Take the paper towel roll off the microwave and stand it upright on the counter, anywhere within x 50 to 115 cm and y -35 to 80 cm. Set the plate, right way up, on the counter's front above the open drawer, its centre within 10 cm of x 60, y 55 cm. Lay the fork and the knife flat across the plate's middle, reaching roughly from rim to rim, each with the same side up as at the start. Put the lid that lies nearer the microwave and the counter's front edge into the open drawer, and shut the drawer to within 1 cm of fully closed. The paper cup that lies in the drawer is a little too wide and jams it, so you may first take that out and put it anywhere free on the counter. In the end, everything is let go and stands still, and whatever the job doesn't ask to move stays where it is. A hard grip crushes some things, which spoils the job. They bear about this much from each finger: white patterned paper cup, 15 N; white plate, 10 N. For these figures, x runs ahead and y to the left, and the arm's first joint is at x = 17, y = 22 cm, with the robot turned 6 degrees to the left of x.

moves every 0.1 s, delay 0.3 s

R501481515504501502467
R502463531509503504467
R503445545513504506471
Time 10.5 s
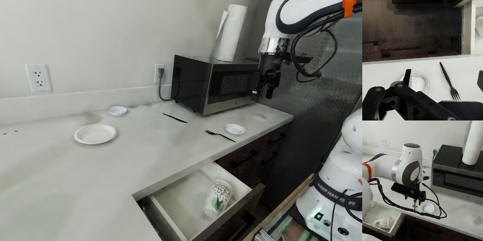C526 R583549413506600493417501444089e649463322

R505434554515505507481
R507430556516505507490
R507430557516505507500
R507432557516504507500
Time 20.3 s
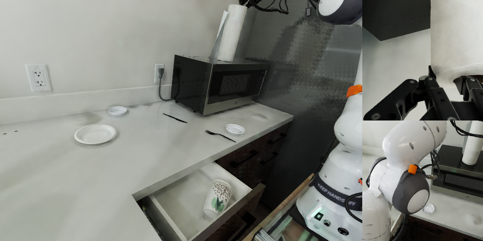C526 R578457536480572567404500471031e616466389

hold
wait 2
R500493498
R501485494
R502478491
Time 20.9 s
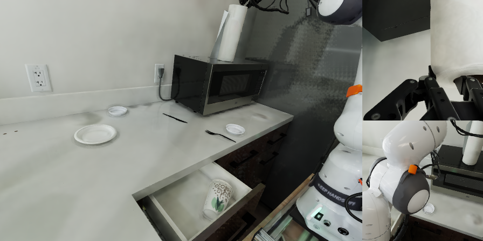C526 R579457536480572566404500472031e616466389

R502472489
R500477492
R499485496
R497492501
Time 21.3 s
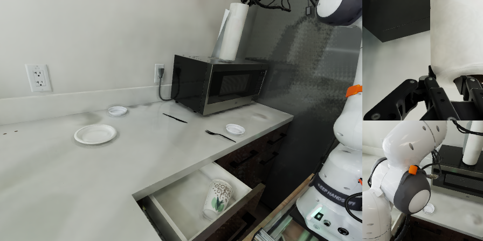C526 R580454534481573566404500472031e616466390

R496497503
R496498503
R496497502
R497496500
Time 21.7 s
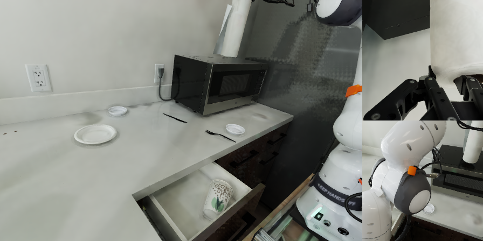C526 R581450532481573566404501472031e616467391

R498496500
R499497500
hold
hold
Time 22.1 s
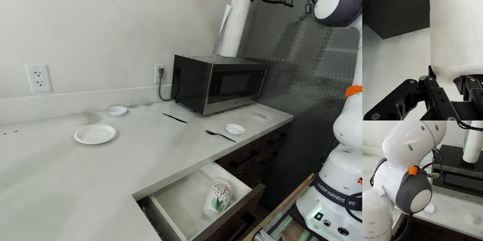C526 R580450533480573566404500471031e616467391

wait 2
R514501493
R527500486
R539501478
R534501477
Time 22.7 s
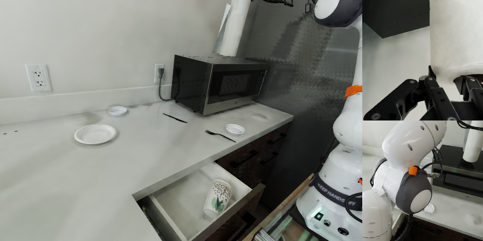C526 R580449533480572566404500471031e616467391

R536503471
R537505468
R541507467
R534508472
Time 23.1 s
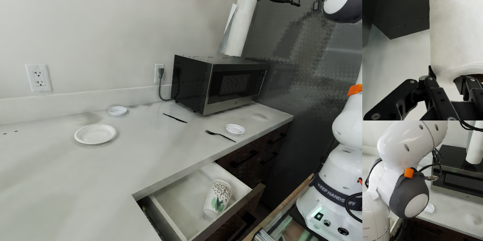C526 R587448531481572567404499473031e619465388

R535508470
R535509470
R540509468
R532509473
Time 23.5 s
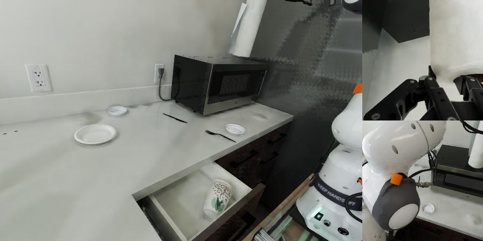C526 R598447525481572567404500473031e623460379

R533509471
R534509471
R538509469
R531509474
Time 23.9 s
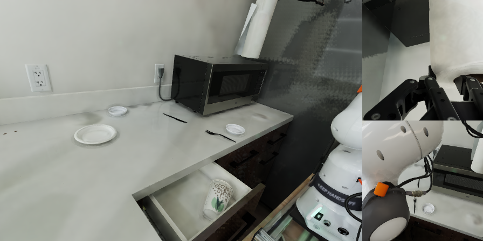C526 R609447519482572566404500474031e628457370

R532510473
R533513472
R538514470
R530514474
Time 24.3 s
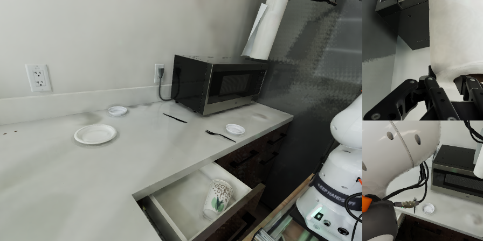C526 R619447513482572566404500474031e631456364

R525525476
R519537479501497501490
R519547480
R513555483
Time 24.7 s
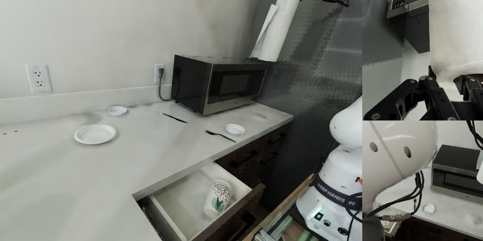C526 R630448507482572567404500474031e634455357

R508559485
R501561486
R498548487
R497548488
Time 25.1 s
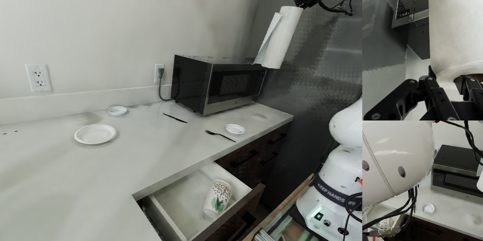C526 R635456505482572567404500473031e636455352

R497549488
R496554488
R496545488
R496546487
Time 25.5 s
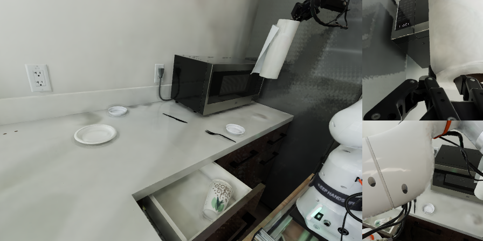C526 R637471504481573566404500473031e638455347

R496547487
R497552487
R497544487
R496546487
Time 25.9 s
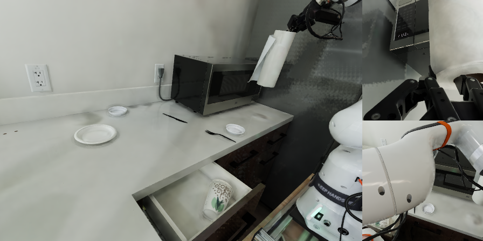C526 R637483504482573566404500473031e639456345

R495547487501497500490
R494552488501497500490
R493543488501497500490
R492545488501497501490
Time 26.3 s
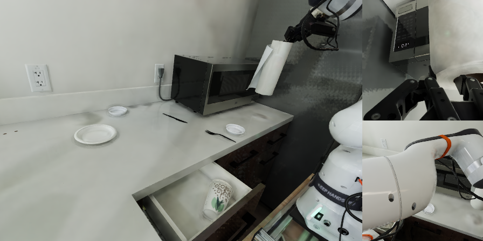C526 R637495504482573566404500474031e639456344

R492546489502497501490
R492551490502497501490
R493544491501497500490
R492542491501497500490
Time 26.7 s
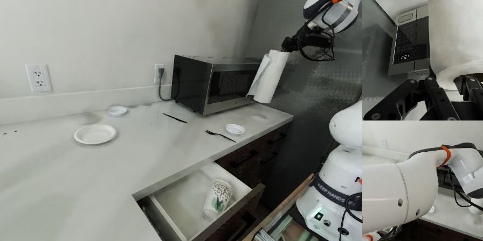C526 R638506504482573566403500474031e639456344

R492537493501497500490
R492535493501497500490
R492533493
R492529493
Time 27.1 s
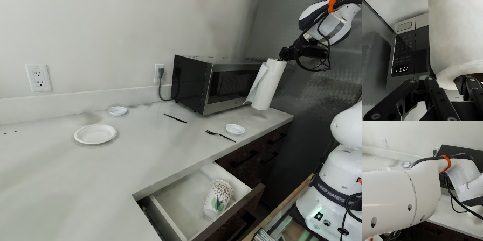C526 R638517503482573566404500474031e640456345

R492522493
R492520493
R493518493
R493519492
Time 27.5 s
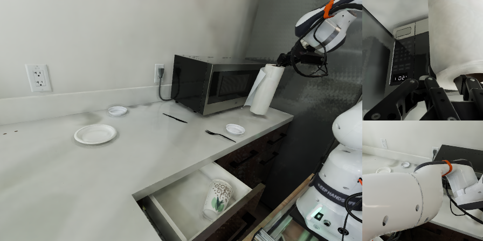C526 R638524503482573566404500473031e641456347

R493519492
R492520492
R492518493
R492516493
